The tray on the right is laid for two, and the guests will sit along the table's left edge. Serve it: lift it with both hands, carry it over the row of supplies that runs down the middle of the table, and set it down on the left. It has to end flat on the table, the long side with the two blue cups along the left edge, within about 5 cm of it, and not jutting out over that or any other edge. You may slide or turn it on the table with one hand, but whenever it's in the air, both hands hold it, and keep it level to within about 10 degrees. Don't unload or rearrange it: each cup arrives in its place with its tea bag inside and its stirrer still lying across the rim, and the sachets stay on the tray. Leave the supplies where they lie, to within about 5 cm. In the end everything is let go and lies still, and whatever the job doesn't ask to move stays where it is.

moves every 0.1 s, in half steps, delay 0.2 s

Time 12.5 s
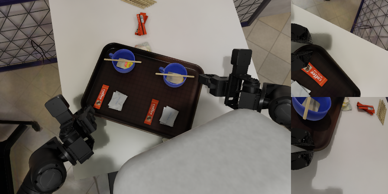C579 R551706311473583549596525511009e626635221 L441704278482584551587489549016e414635171

R439494542502480500492e456528557 L470504450498480500490e528484448
R437492542504482500492 L472504450498480500490e530484448
R437492540504482500492 L474504450498480500490
R437492538502482500492 L473504452498482500490
R437492536502482500492 L477506454498482498490
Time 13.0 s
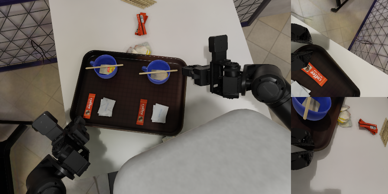C579 R535707319465583544593525527009e616641235 L433704267473584547577489563016e418630160

R435490537502482500492 L477506454498482498490
R433490535502482500492 L479504454498482498490
R433490535504482500492 L481504457498482500490
R435492533504482500492 L485506459498482500490e536490469
R434492531502482500492 L487506457498482498490
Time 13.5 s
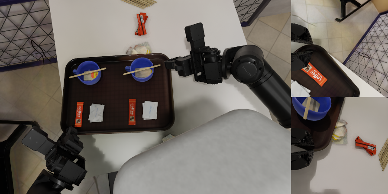C579 R518707325458583537587525542009e605643249 L426704257466584542566489575016e423626151

R432490529502482500492 L485504457498482498490
R432488531502482500492 L487504461498482498490
R434490529502482500492 L489504463498482498490
R432490527502482500492e441484546 L489504463498482498490
R432490525502482500492e441482544 L491504463498482498490
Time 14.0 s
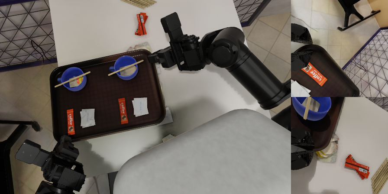C579 R501707331453583530579525555009e592641262 L421704249459584536553489584016e431624145

R432490523502484500492 L490504465498484500490
R432490523502484500492 L492504467498484498490
R430490521502482500492 L492506465498484498490
R430492521502482500492 L494510468500484498490
R432496521502484500492 L496512470498484498490
